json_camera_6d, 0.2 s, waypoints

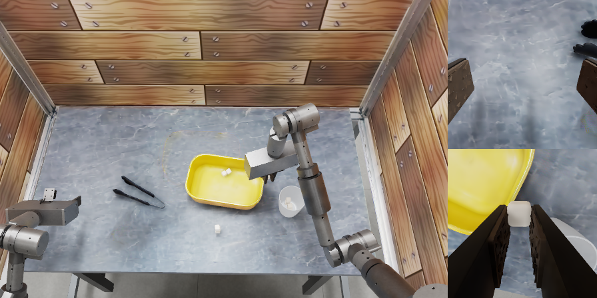R 133 86 1154, 0 48 88, 95 -28 15, 14. L -466 152 1114, 3 -12 99, 100 0 -3, 78. Camera 1188, -1 -49 -87
{"right": {"position": [0.133, 0.086, 1.154], "rotation": [-0.318, -0.833, 0.453, 0.948, -0.281, 0.150], "gripper": 0.014}, "left": {"position": [-0.466, 0.152, 1.114], "rotation": [-0.002, -0.993, -0.118, 1.000, 0.001, -0.025], "gripper": 0.078}}

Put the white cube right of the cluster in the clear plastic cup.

{"right": {"position": [0.206, 0.131, 1.147], "rotation": [-0.190, -0.858, 0.477, 0.982, -0.171, 0.083], "gripper": 0.010}, "left": {"position": [-0.468, 0.153, 1.115], "rotation": [-0.002, -0.993, -0.117, 1.000, 0.001, -0.025], "gripper": 0.078}}
